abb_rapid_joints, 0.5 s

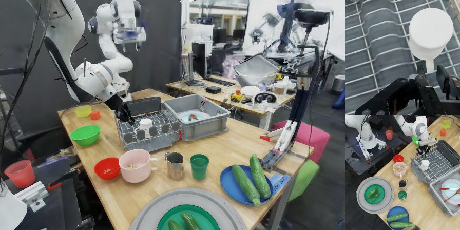R joints 6 25 26 -129 -80 145 -51, 505 254 138, 45 -23 -86, -51 -86 -4, 23. Camera 241 -523 534, 50 75 -43, 82 -58 -5
MoveAbsJ [5.7,24.5,25.7,-129.4,-79.6,145.2,-51.1], vmax, fine, tool0;
g_MoveTo 23.0;

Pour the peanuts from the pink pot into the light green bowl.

MoveAbsJ [0.1,10.6,28.9,-139.0,-56.5,145.7,-50.4], vmax, fine, tool0;
g_MoveTo 22.5;
